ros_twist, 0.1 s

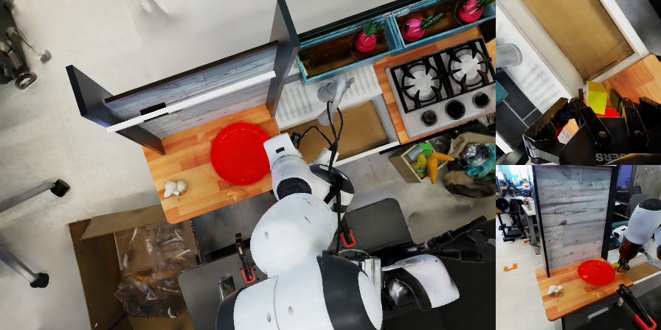R 551 -58 138, 31 -14 -94, -74 58 -33, 48. Camera 494 77 1248, 4 -2 -100, -30 -95 0

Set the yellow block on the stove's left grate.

twist: {linear: {x: 0.000, y: 0.000, z: 0.000}, angular: {x: 0.01, y: -0.01, z: 0.03}}
gripper: {position: 0.039}
